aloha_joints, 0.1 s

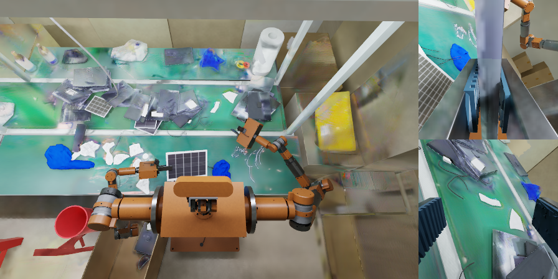R joints 123 -52 -124 -107 52 47 -40, 504 -190 211, 68 57 -45, 72 -41 56, 70. L joints -67 -83 78 -139 -88 91 6, 232 196 227, 15 -96 -23, -52 -27 81, 11. Camera -33 -8 1342, 36 -1 -93, 0 -100 1
[-1.172, -1.454, 1.359, -2.431, -1.534, 1.585, 0.104, 0.12, 2.155, -0.907, -2.166, -1.861, 0.909, 0.823, -0.691, 0.80]

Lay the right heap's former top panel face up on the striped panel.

[-1.083, -1.519, 1.359, -2.431, -1.411, 1.549, -0.043, 0.00, 2.081, -1.046, -2.138, -1.894, 0.432, 0.946, -0.565, 0.80]
